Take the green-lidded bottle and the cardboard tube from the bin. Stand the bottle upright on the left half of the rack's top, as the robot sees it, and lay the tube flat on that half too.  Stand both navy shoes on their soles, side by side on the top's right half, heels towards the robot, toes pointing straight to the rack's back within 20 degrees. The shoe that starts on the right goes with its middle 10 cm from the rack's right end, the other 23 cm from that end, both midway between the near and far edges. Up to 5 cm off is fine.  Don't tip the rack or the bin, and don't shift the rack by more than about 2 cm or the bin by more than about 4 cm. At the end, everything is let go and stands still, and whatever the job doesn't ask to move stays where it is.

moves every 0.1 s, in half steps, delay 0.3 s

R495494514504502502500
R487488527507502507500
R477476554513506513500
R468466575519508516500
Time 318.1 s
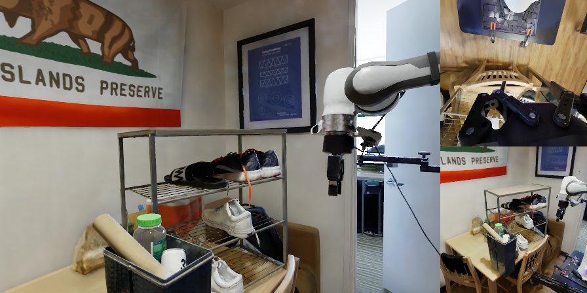C503 R576544418489599488449484416088e673479347

R462454605524510520500
R454444624530512525500
R448438642533514527500
R445434653535514530500
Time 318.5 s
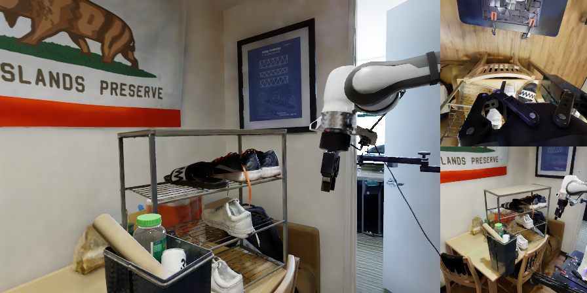C503 R572541424482598494448486416088e673479347

R444432659537514530500
R444430661537512530500
R444432661539512528500
R444432661539512528500
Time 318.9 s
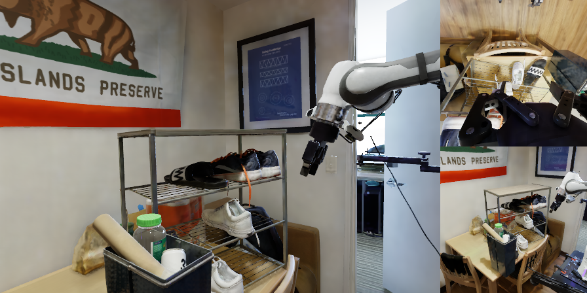C503 R563532443466593512443490418088e670476350

R447436652536512526500
R450440642534512523500
R454448622528510521500
R456454604524506518500
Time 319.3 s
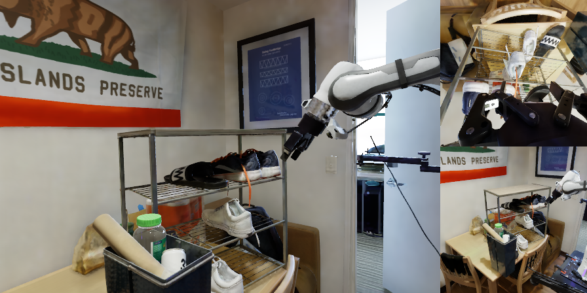C503 R554521465452582532438495422088e664472355

R462464579519504514500
R470470559515502512500
R480478538509500507500
R488484523506498505500
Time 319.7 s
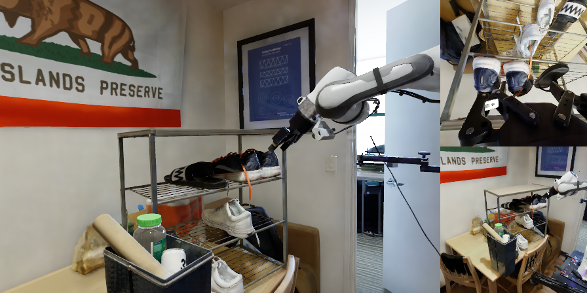C503 R548515482447570547433499425088e657468361

R492486515
R495488512
R495488510
R495490510
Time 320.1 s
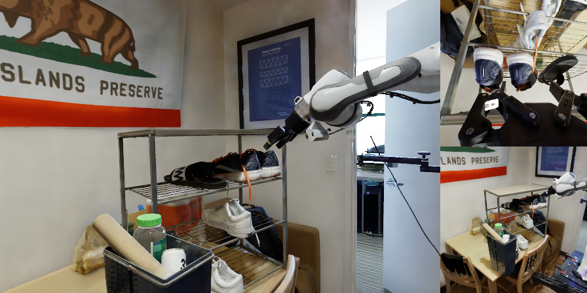C503 R546513487445567550432500426088e654467364

R495492508
R497496506
R498498504
hold
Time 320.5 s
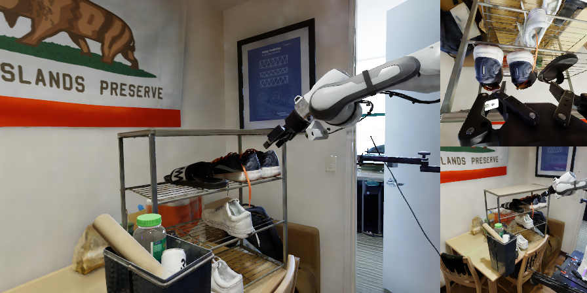C503 R545512487444566550433500426088e654467365

hold
hold
hold
hold
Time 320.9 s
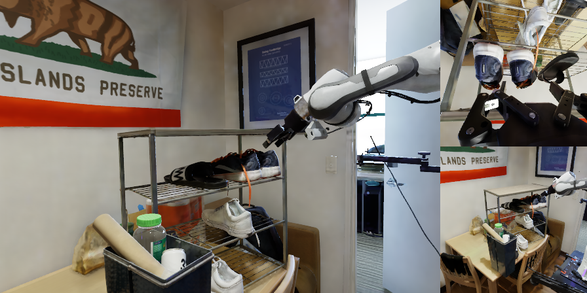C503 R545511488444566550433500425088e653467365

R493510507502500502500
R486520517
R475538534505498507500
R465554547507498509500
R454568558509498509500
R446576563509498509500
R436570554508498505500
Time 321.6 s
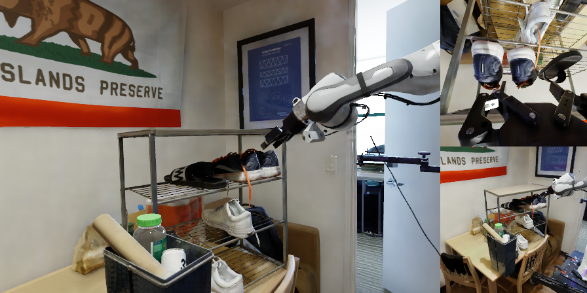C503 R543513491442563551434499425088e651466369

R429556547506498503500
R432532536
R439518530
R448508523
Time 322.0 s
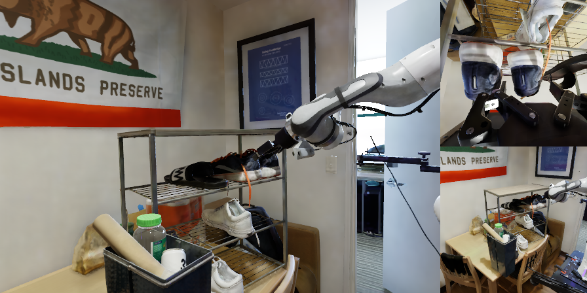C503 R536523499438559552434498424088e645465380

R454506522
R460504518
R464504515
R471502507
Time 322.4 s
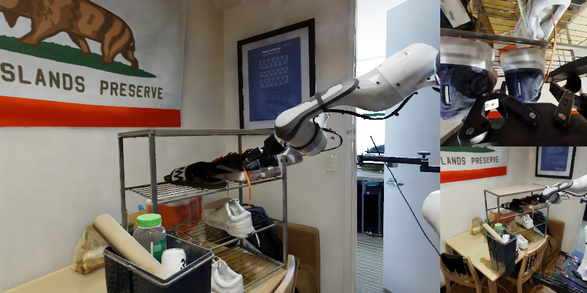C503 R526529503438558553435499424088e635466387

R480502502
R486500497
R490500495
R493500493
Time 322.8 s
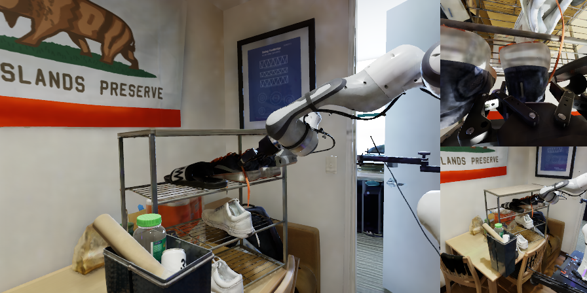C503 R522529506438557554434500424088e629466389

R495500493
R495500493
R496500496
R496502496
R496502496
R498502496
R498502496
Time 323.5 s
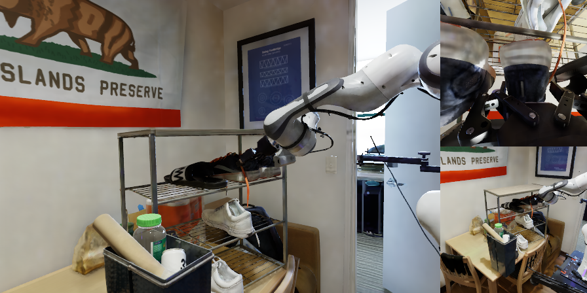C503 R521529506438557554434501424088e628466389

hold
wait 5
R500502498498500500460
R500500498500500500460
R500500498500500500460
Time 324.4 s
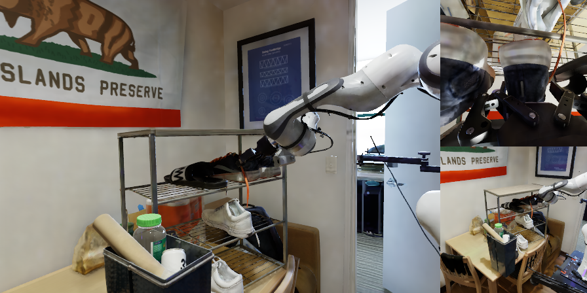C503 R521529506438557554435500424088e628466389

R502500500500500500460
R511498491500506498460
R513496487500506498460
R526492480500512500460
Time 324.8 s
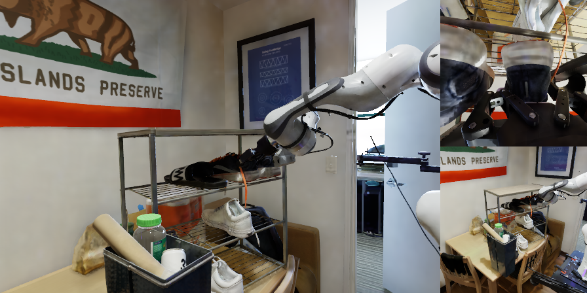C503 R520529506438557553435500424075e628466389

R536486479500516500490
R547484476500520502490
R544484480502518502490
R551478475502520504490
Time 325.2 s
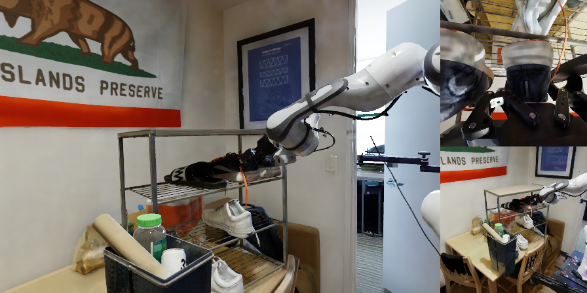C503 R521529503440559554434500425075e629465386

R549478473502520504490
R567464450502526504490
R563464454502522504490
R585452430500528504490
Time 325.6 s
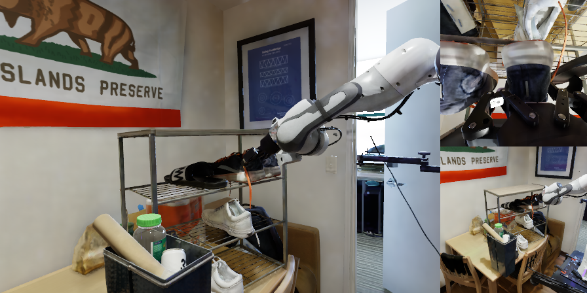C503 R526528499445560558428501430075e631464380

R606436408498528502490
R622420387496528500490
R633408372496522500490
R636402365496518500490
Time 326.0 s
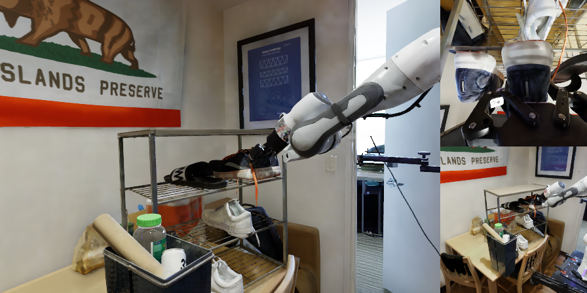C503 R533524491451561563422501438075e636465367

R634404360496514502490
R627410356494510503490
R617414355491506505490
R608414358491502507490
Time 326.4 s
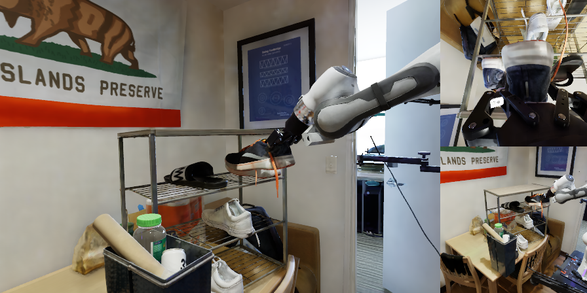C503 R550512474460565564417503445075e649471344

R588398378493500507490
R570382396497498508490
R535352433499496508490
R506328464501496510490
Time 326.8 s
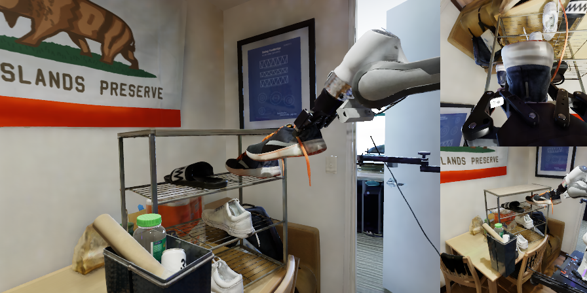C503 R567500453465569563415504448075e664486325

R472312499507498511490
R449306523509498511490
R429318547515500514490
R421330565519500516490
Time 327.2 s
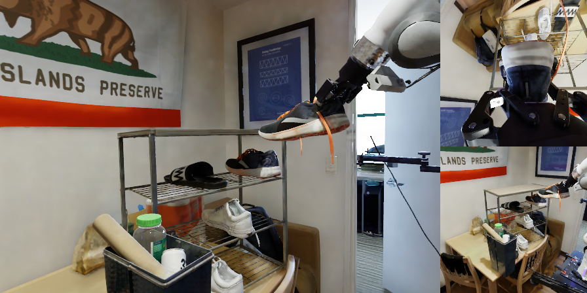C503 R575480439463567564415502448075e671494320

R424354575520502518490
R430370580524504520490
R445396571520506520490
R458416562518506518490
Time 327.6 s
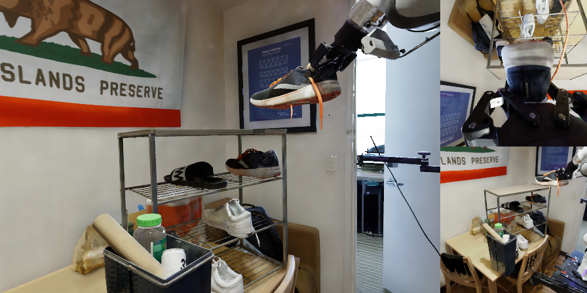C503 R568456440458560568416503446075e666487325

R475438548513508515490
R486454539509508513490
R493462533507508511490
R495466532507506511490
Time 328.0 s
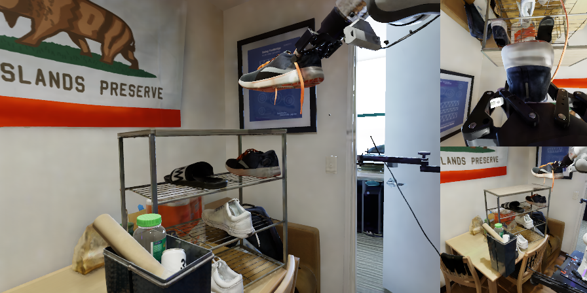C503 R560445446454552572416502445075e660481329

R497468532505506509490
R497468532505506509490
R497474530503506508490
R496482522503504506490
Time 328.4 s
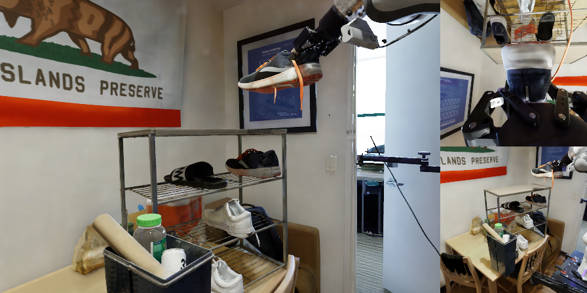C503 R560443446454550573416502446075e659480330

R497490514
R500496504
hold
R505500494
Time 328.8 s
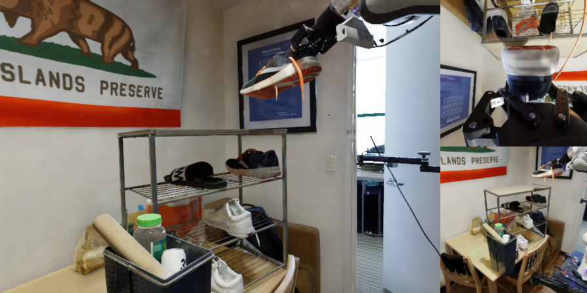C503 R559440450454547576414500448074e658479331

R503502494
R503504494
R503504494
R502504496
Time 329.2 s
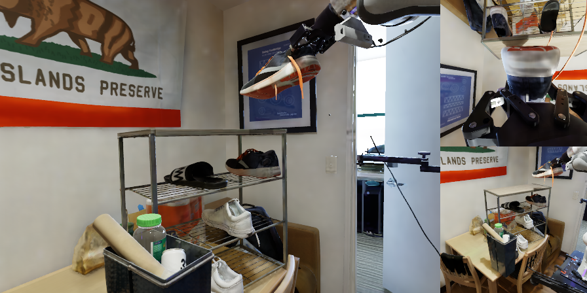C503 R559439451454547576414500449074e657479331

R502506496
R500506496
R500508498
R500508498
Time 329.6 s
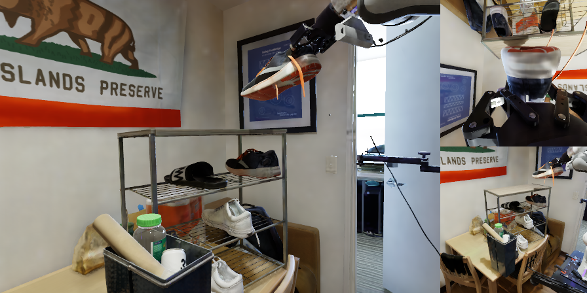C503 R559439451454546576414500449073e657479331

R500506498
R500504498
hold
hold
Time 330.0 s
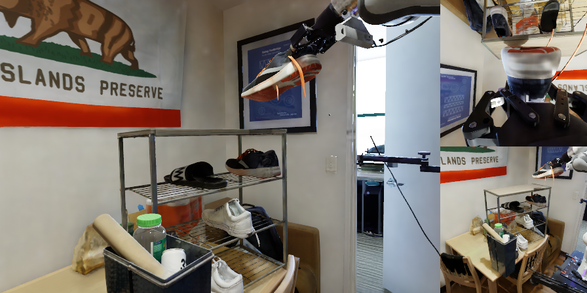C503 R559440451454547576414500449073e657479331

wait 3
R491504513
R479506526
R461512548
R443514569
R422520597
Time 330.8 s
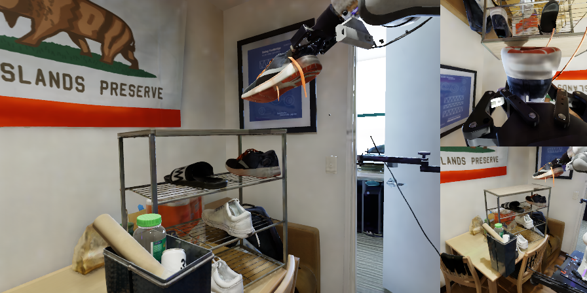C503 R559440450454547576414500448073e657479332

R408524616
R394524634
R389522646
R385518651
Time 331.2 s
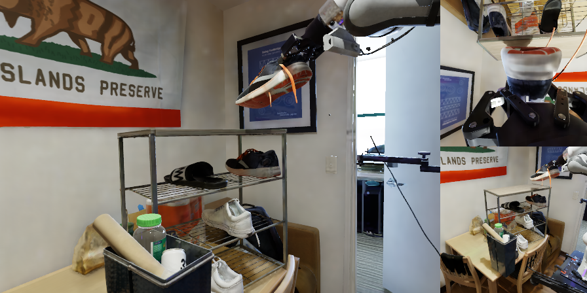C503 R552444458454547575415500447073e654475337

R382516653
R385512651
R389510648
R403506633
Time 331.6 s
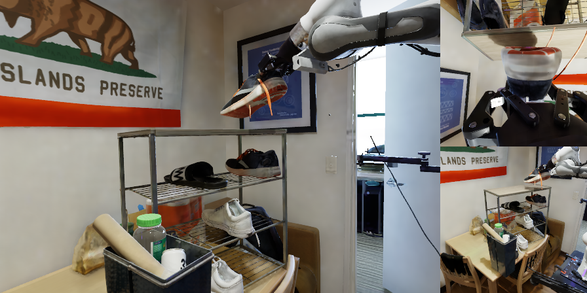C503 R539451474454548575415501447073e645468348

R414504620
R435514592
R453526570
R476548542
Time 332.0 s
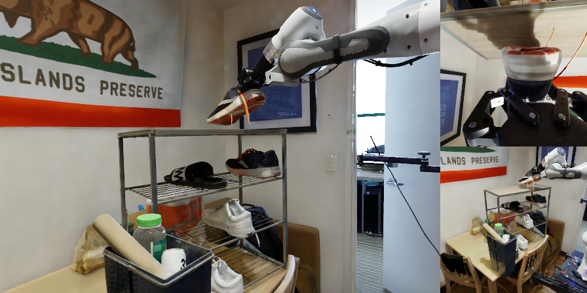C503 R522457495455548575415502447073e630464367

R494564522
R505564507
R515570495
R517572492
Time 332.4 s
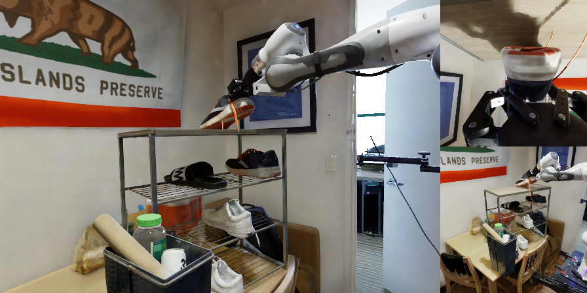C503 R515464504454548575415501447073e625464376

R519570492494504499490
R519558496494504499490
R516548500494504499490
R516540506494504499490
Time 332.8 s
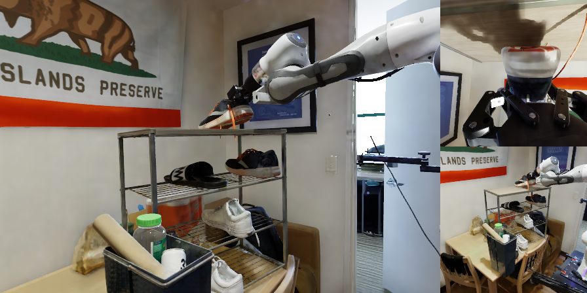C503 R515469504453545576415501447073e625464375

R513536507494504499490
R513534507494504499490
R513532509494506499490
R513528509494504499490
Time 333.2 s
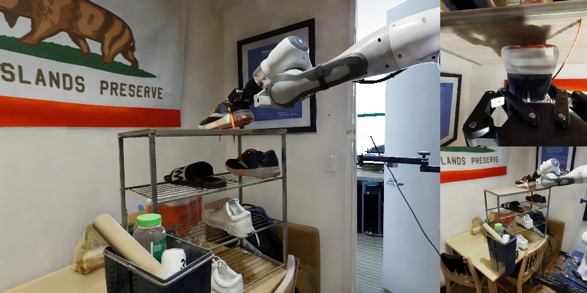C503 R515471502452545576416501446073e626464373

R511518507
R507508507
R506502505
R504500502
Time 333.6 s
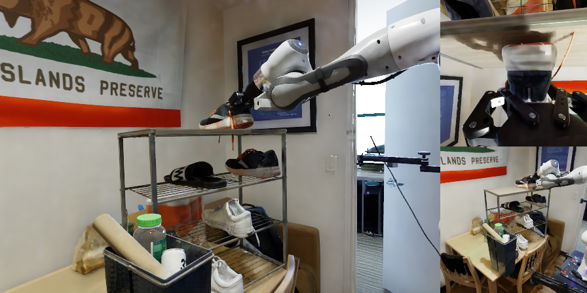C503 R516475503453546575415500447073e626464373

hold
R500496500
R498494498
R498494498
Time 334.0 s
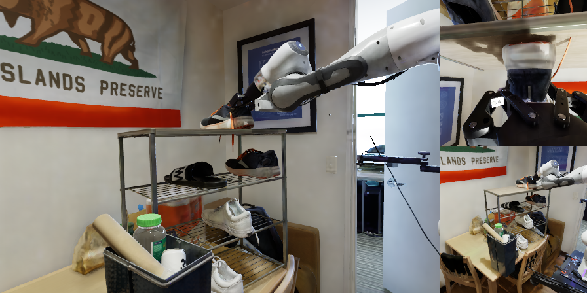C503 R517476503454547575415500448073e626464373

R498494498
R498494498
R498494498
R498494498
R498494498502500498515
R498494498502500498515
R508494485500500498515
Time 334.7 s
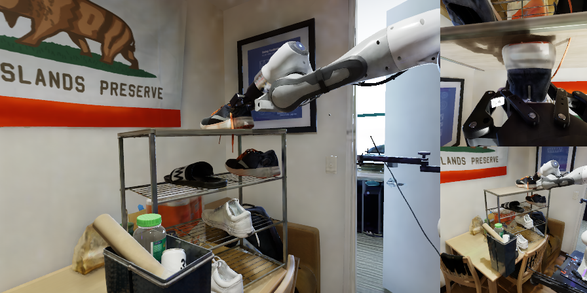C503 R517476504454547575414499448073e626464373

R515492471500500498510
R532494445498500496500
R544498420496498496500
R559502389492498495500
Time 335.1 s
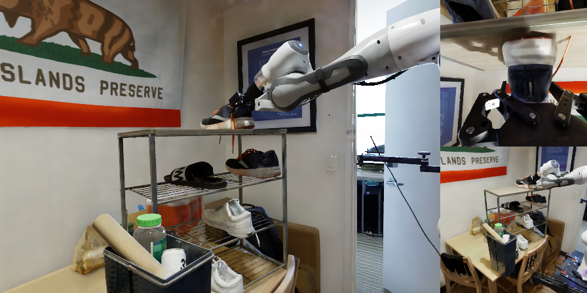C503 R517475503454547575414499448087e626464372

R573504369490498495500
R587512370491498493500
R594522379491498493500
R597548417490498495500
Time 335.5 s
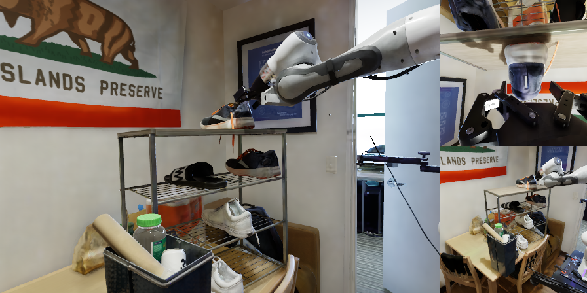C503 R521473496455549575414500449087e630464366

R595568451490498495500
R593594497490496495500
R587612531488496495500
R585624555488496495500
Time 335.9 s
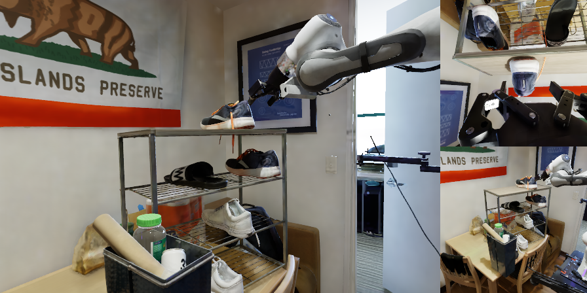C503 R533472480458554573414500449087e641467351

R580628568490494497500
R570622569492494499500
R562614566494494499500
R547596557496494500500
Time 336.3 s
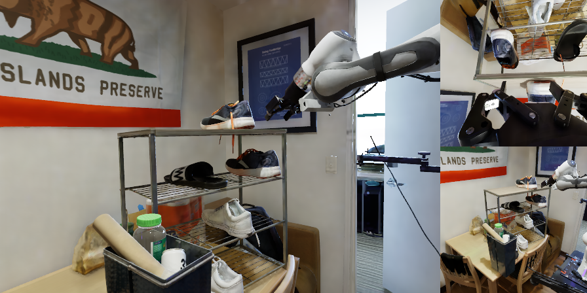C503 R549486482461560570413501451087e647469347

R533580549496494502500
R519560536498494502500
R509544527500494502500
R498526518502494504500
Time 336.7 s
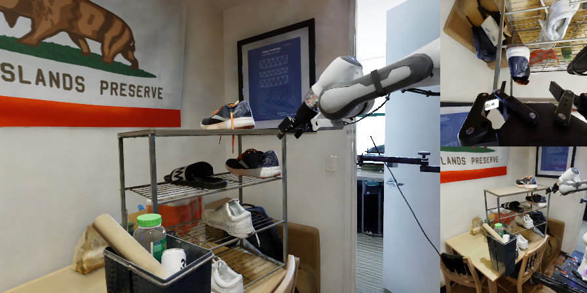C503 R563503493463565566413501451087e649468352

R489516509504496504500
R485508505504496504500
R486508503504496504500
R486506503504496504500
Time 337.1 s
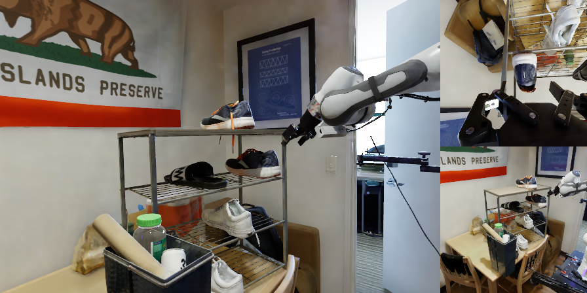C503 R568511498464568564413501450087e649467355

R486506503504496504500
R488508503
R494506503
R498504504
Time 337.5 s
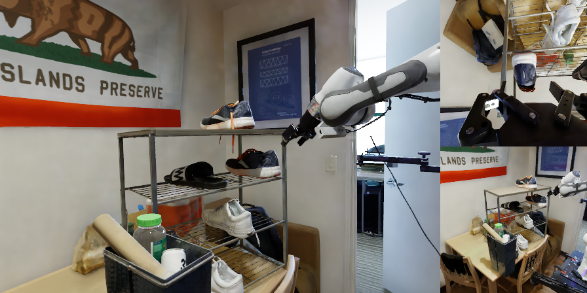C503 R567511498463567564414500449087e649467356

R500500502
hold
hold
hold
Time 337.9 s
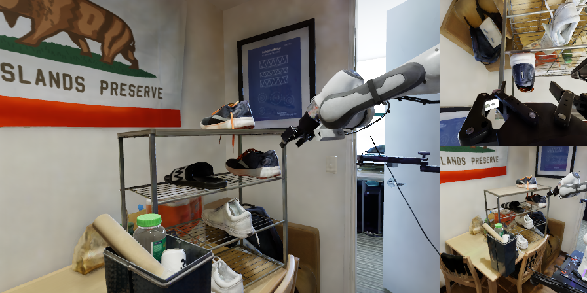C503 R566512498461566564414500448087e650467357

R493506509502500500500
R486516521504498502500
R472532541508498503500
R462548557510498505500
R453562574510496505500
R446568583512496505500
